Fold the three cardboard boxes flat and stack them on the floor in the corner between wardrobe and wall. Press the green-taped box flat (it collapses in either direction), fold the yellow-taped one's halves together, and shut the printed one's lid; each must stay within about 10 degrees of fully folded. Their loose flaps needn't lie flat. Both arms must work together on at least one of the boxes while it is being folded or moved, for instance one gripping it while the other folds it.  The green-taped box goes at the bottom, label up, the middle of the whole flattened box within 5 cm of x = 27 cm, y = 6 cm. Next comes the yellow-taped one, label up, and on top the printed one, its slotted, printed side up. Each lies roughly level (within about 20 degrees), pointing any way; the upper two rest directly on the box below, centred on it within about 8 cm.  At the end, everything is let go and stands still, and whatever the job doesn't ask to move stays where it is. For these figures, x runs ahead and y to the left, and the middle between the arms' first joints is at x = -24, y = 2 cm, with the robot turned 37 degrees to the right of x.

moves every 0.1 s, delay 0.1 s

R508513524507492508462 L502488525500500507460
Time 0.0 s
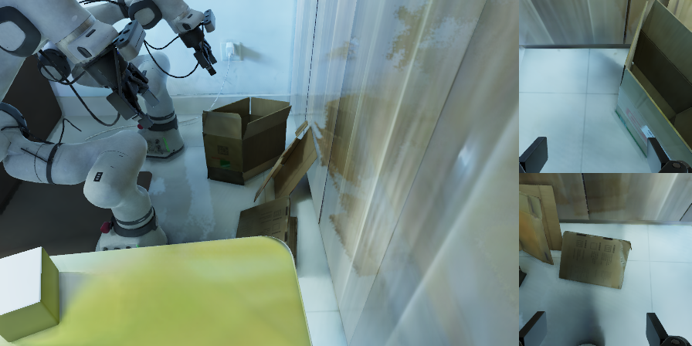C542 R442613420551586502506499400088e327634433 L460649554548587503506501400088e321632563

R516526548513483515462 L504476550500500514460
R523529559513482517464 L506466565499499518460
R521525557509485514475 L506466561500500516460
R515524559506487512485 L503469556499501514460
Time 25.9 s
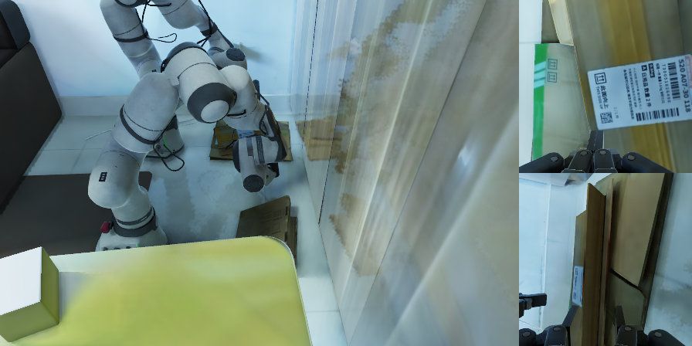C542 R493733537501539592514591462045e460600443 L476719591499596527505527404001e392577563

R499485436497503494511e466470485 L505439502491499509500
R500481437497503494500 L505435504489499509500
R500480436497502494500 L501434504490499508500
R501479436497502494500 L493435502491499505500
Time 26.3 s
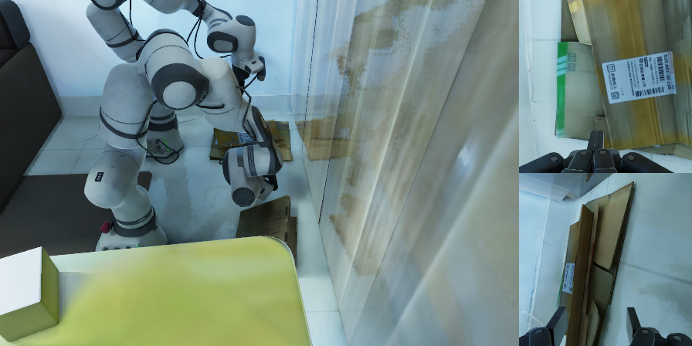C542 R494727510510543590521587456056e447589436 L477692592488598513504513401001e376580562

R500479437498502494500 L489434502492499503500
R501479438498502495500 L485435503493500499500
R501479437498502495500 L483435503494500497500
R502481436498502495500 L481436503496500494500
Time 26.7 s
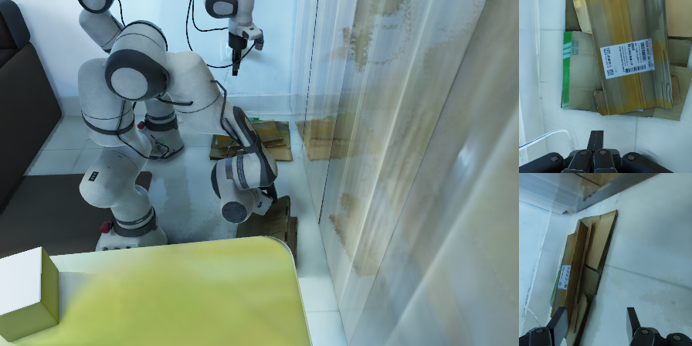C542 R495718483517545588526584452056e433582430 L472665593489599502505503400001e365584562

R501482437498502495500 L481437502498500492500
R502485436499502495500 L482437502499500488500
R502487436499502495500 L483437502500500486500
R502492435499501495500 L487451501500499488500
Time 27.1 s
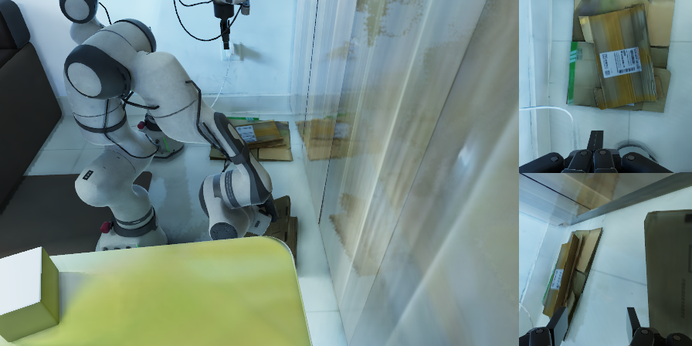C542 R496712456524546586531580449056e425580424 L466637594507600500505500400001e352591559

R503496435499501495500 L491467500501499491500
R504503436500501496500 L498488500501500497500
R503508436500501496500 L499497501
R503513437500500496500
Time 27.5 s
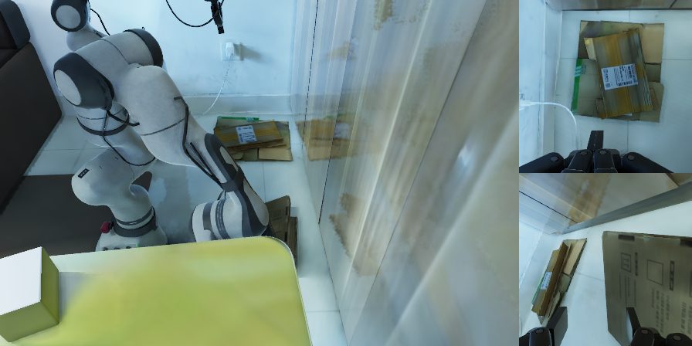C542 R497713428529545584535577447056e429583414 L463629594515599500505500400001e346596558

R504516438500501496500
R503522440501501496500 L500498501
R503527442501500496500
R502520459
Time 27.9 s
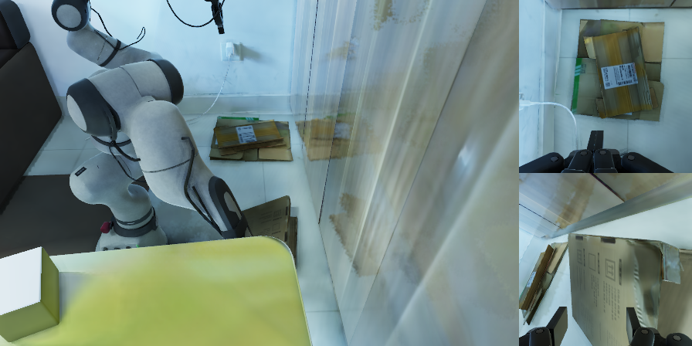C542 R498722403533543584538575446056e438590401 L464629594515599500505500400001e346596558

R503511476500500498500
R502501493
R500499498
hold
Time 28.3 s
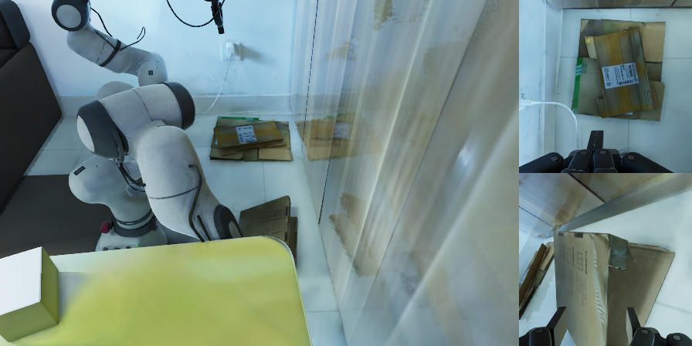C542 R499725397534543584539575446056e442596395 L464629595514599501505500400001e346596558

hold
hold
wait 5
R508508516
R515516533
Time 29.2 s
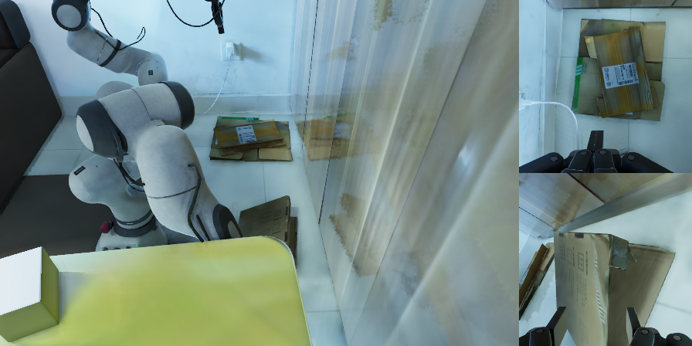C542 R500725398534542584540574446056e443596396 L464629595514599501505500400001e346596558

R516520539
R513517530
R507508513
R504505507
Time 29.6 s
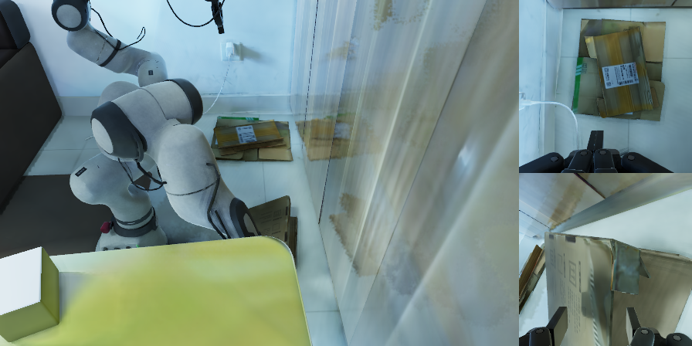C542 R505732411534543584540574446056e446597398 L464629595514599501505500400001e346596558

R502503503500500500460
R502502501500500500460
R501501499500500500460
R500501499500500500460
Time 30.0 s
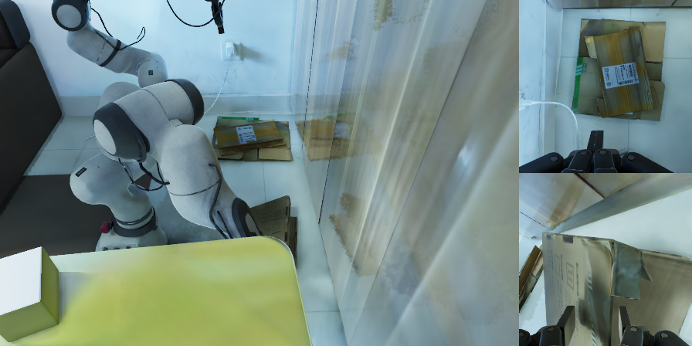C542 R505732412534543584539574446033e447597398 L464629595514599501505500400001e346596558

R500500500500500500468
R500501499500500500475
R501502498499500500477
R501502498499500500477
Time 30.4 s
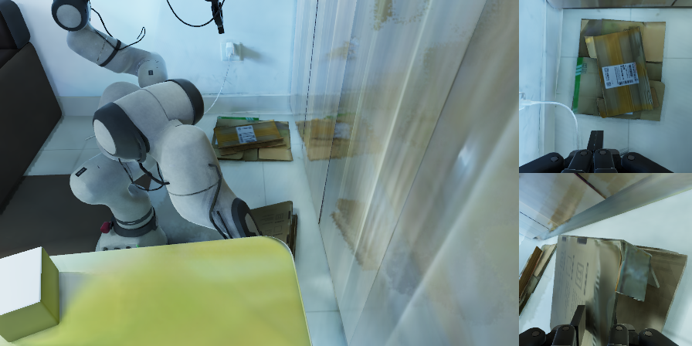C542 R505732412534542584539575446024e447597398 L464629595514599501505500400001e346596558

R501502498499500500477
R500502498
R500502499
R500502499
R500502499
R499486499501499500490
R498471499503498500490
R492457500509495500490
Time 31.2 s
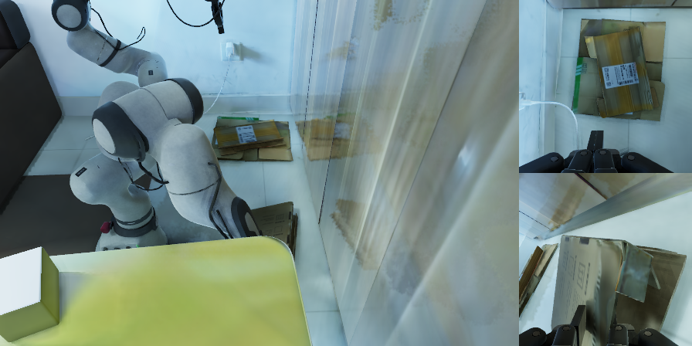C542 R506727412533541585540575448019e446596398 L464629595514599501505500400001e346596558

R487457502514492499481
R486466502515491499487
R489472501513493499493
R494482502507496500500
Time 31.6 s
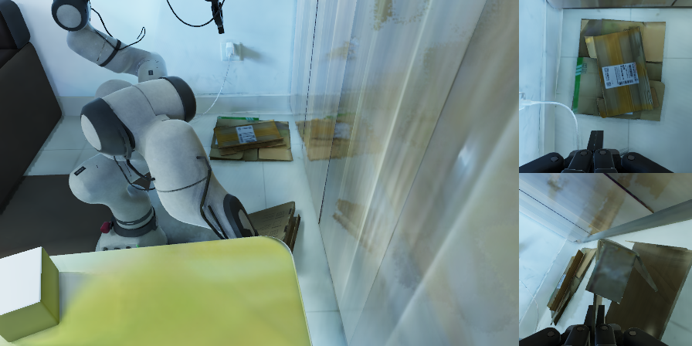C542 R501713412524525594547582466003e443595397 L464629595514599501505500400001e346596558

R496490503504498501500
R498496502
R499496503
R499496503
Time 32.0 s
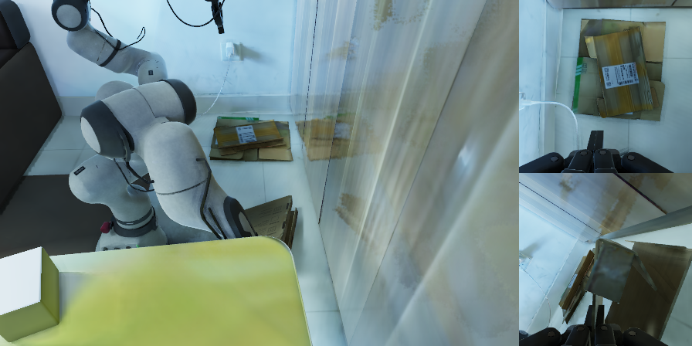C542 R501712412523524594547582468003e443596396 L464629595514599501505500400001e346596558

R499496503
R499497501
R499498501
hold
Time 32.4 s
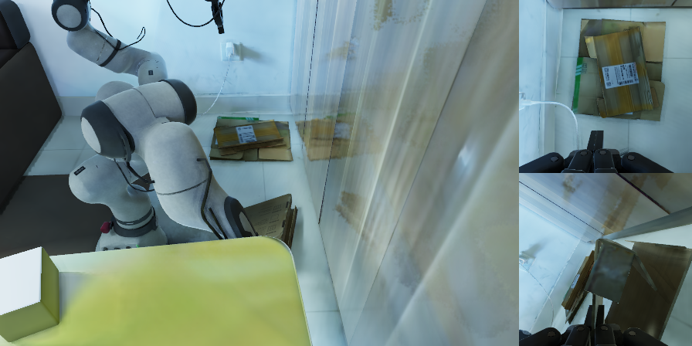C542 R500711413523522595547583469003e443596396 L464629595514599501505500400001e346596558

hold
hold
R498498528501499501497
R497497556502497502497
R498498574502496502497
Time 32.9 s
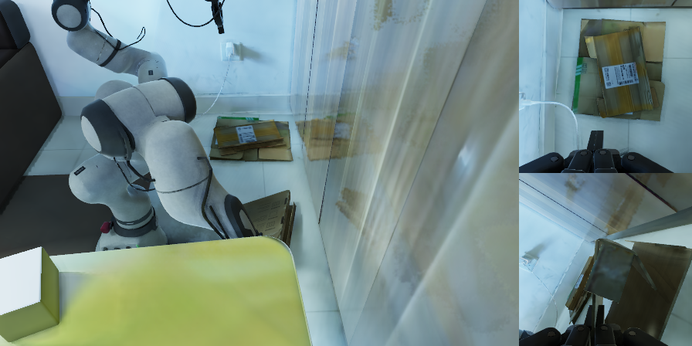C542 R499710423520520596546585473003e443594399 L464629595514599501505500400001e346596558

R499499568501497502497
R499497562502499502497
R498498563502499502497
R499499567501497502497
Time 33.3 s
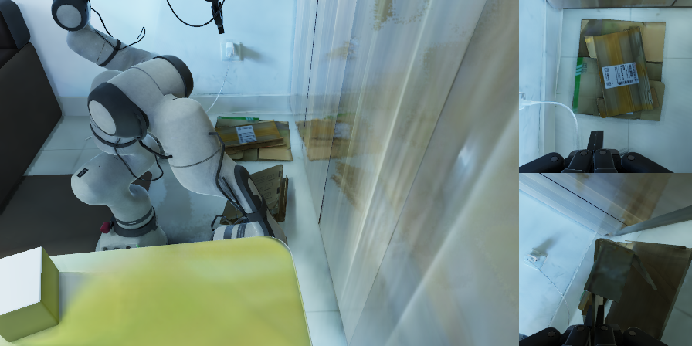C542 R498708452515517597545587478003e443590410 L464629595514599501505500400001e346596558

R499500567501497502497
R500499565502498502497
R499499565502498502497
R500500565502498502497
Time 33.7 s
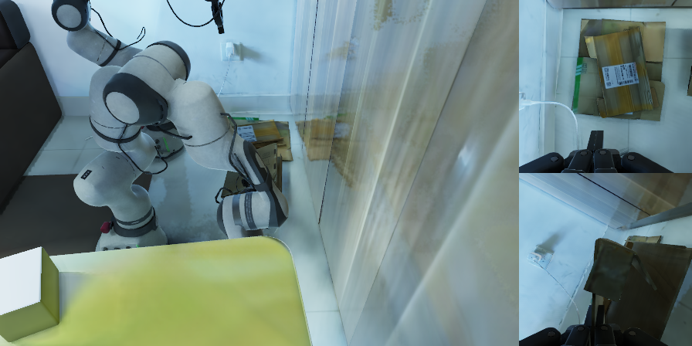C542 R497708480509514599543589483003e445588419 L464629595514599501505500400001e346596558

R500500566502498502497
R500502565502498503497
R500502565502497503497
R502502566502497502497
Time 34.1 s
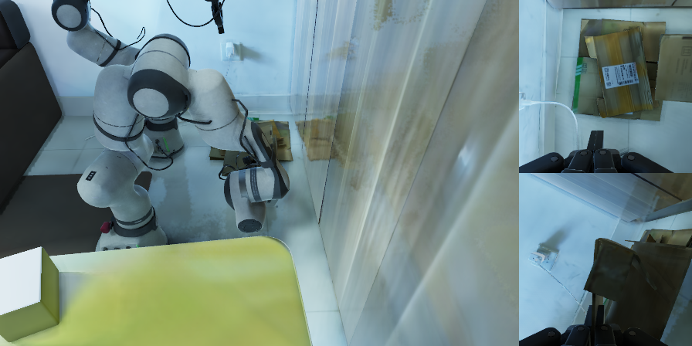C542 R496707508503511599540591488003e449590428 L464629595514599501505500400001e346596558

R501502566502498502497
R501503565502498502497 L501506499
R500503565502498502497 L503511498
R501504566502498502497 L511535495502500501500
